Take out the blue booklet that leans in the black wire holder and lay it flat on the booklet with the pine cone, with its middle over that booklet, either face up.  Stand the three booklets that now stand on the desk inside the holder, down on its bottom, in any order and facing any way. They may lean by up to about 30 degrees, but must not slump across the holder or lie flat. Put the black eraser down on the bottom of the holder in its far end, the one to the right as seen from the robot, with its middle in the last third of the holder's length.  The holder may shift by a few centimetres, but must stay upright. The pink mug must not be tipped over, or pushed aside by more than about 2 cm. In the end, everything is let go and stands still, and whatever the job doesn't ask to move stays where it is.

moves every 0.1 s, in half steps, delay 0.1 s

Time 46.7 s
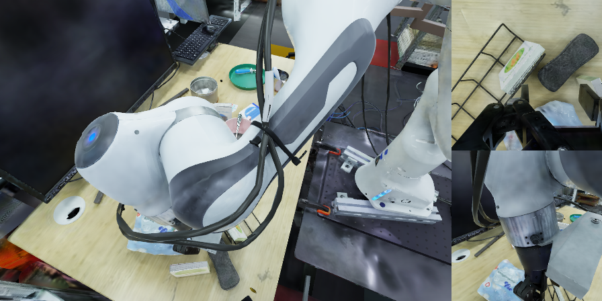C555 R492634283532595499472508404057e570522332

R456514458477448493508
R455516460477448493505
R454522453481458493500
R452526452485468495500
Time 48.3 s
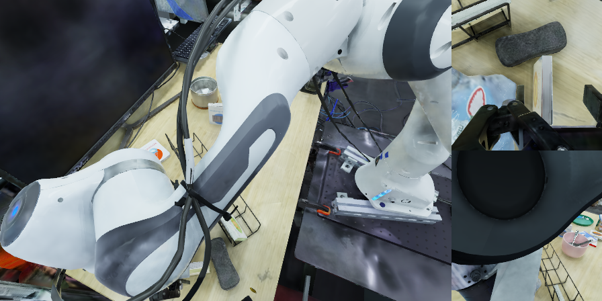C555 R479642266538592498512493401066e552544325

R488506501
R489506504
R491504505
R491506505
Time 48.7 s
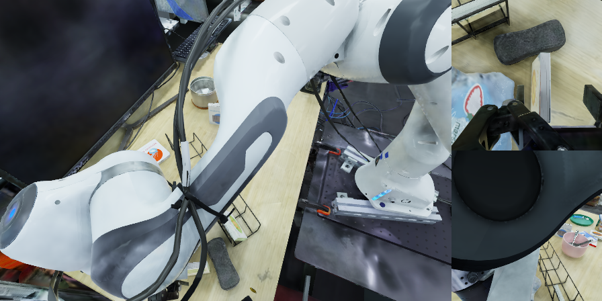C555 R478643266539592498513492401066e552545325

R494504504
R495504502
hold
hold
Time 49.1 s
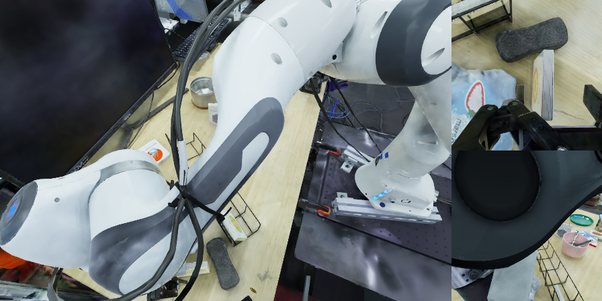C555 R477643266539592497515491401066e551546325

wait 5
R508518502500504500500
R515538505500508500500
R524554505500512500500
R529566505500516500500
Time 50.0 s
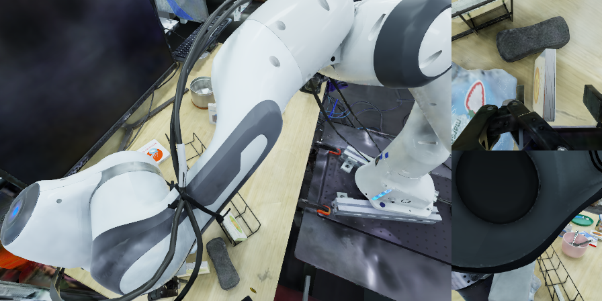C555 R478645267539592498514492401066e551546325

R526552501500514500500
R521530499497512501500
R515512496497510501494
R512502495497508501494
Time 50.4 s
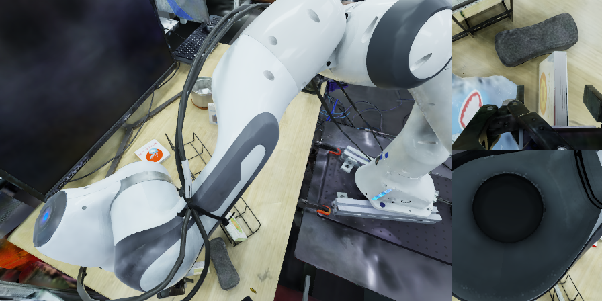C555 R480653268539592497511492401065e551547326

R512498495497508501493
R510498494497508501500
R512498495497506501460
R510494498499504502460
